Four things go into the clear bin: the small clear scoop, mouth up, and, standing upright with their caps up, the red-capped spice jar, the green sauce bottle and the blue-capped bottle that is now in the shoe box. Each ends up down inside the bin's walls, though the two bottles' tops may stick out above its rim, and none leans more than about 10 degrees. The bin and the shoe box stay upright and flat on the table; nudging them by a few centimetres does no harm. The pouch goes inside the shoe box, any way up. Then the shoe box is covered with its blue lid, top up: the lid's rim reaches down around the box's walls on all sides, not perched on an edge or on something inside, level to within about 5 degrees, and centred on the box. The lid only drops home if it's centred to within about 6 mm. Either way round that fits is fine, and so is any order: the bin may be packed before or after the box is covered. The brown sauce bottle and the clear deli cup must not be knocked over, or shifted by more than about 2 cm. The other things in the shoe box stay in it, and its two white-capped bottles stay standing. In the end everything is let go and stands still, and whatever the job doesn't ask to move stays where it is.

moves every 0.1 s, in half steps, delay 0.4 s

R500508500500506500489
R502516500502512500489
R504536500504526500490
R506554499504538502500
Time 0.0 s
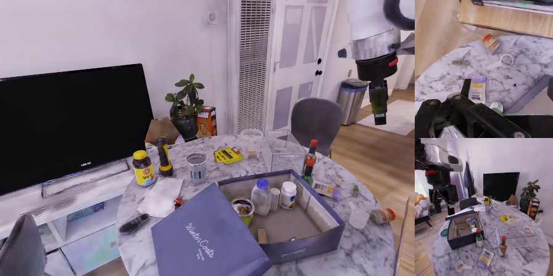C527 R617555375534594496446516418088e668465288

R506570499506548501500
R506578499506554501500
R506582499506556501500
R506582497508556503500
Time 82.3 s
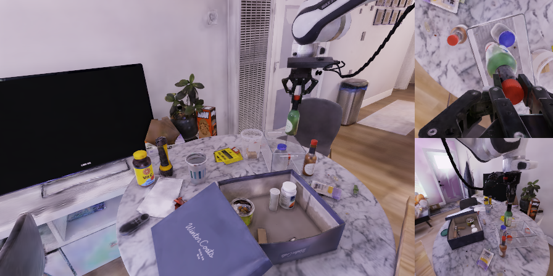C527 R592565455501600502405500531026e635471344

R491506618496492502490
R490518612496494502490
R489528600496494502490
R488540576496492502490
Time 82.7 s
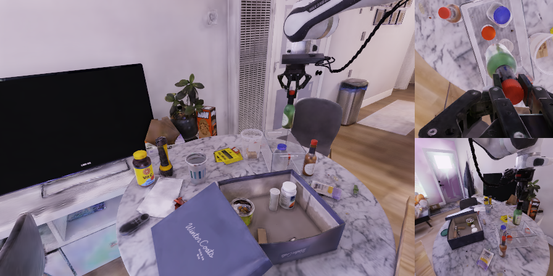C527 R593563470501600502405501531026e632479356

R488544554496492502490
R488542536496492502490
R488534523496492502490
R490526515496492502490
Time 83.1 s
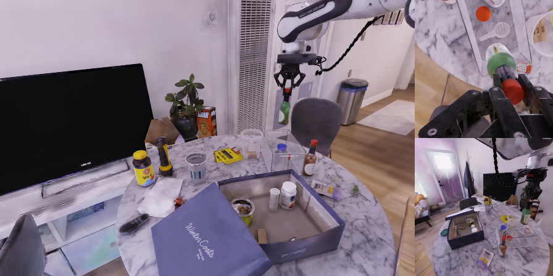C527 R593565484501600502405501531026e630490368

R493518513496492502490
R493514509496492502490
R495516507496492502490
R494518505496494502490
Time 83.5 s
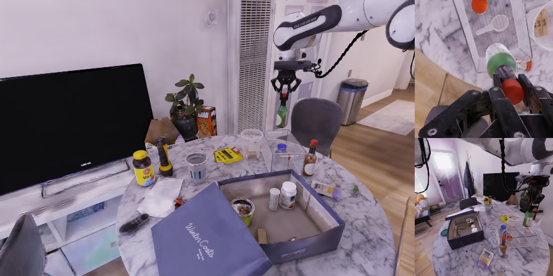C527 R592572489502600501405501531026e628498373

R494520505498494502490
R494514505498494504490
R494508505498494504490
R495504507500494504490
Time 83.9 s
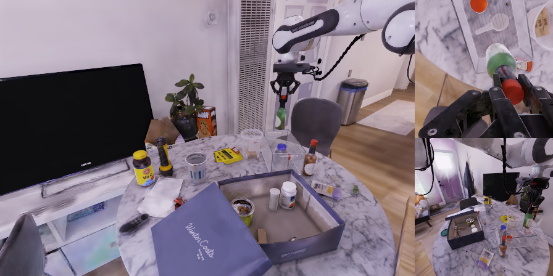C527 R592575490502600501405501531026e628500375

R497504506500492504490
R495504507500492502490
R496504504500492502490
R496504504
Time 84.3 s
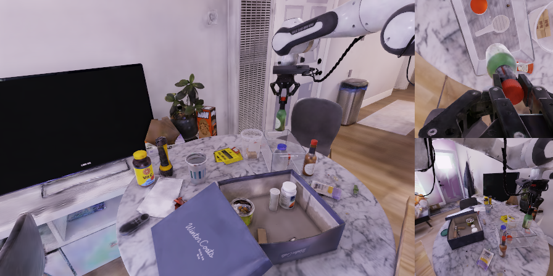C527 R592576489502600500405501531026e628501375

R496502504
R494502503
R494500503
R496498502
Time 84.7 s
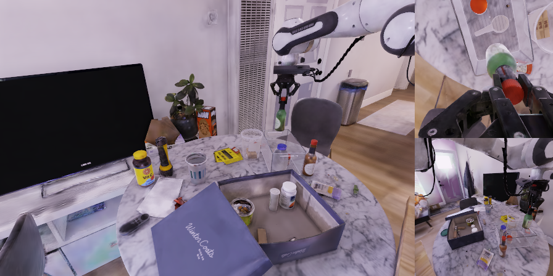C527 R592577489501600500404501529026e628501375

hold
hold
hold
hold
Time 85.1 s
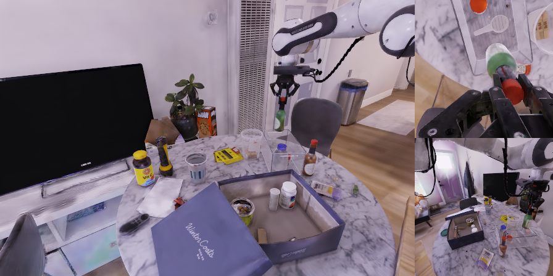C527 R592577490500600500404500527026e627501375

hold
hold
hold
R502512498
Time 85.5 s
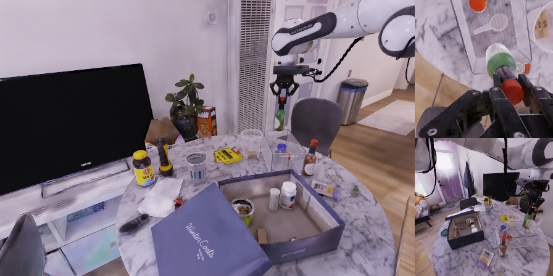C527 R592577490501600501404500527026e627502375

R504524500
R504542500
R506556499
R504564500
R504566498
R504564496
R504562496
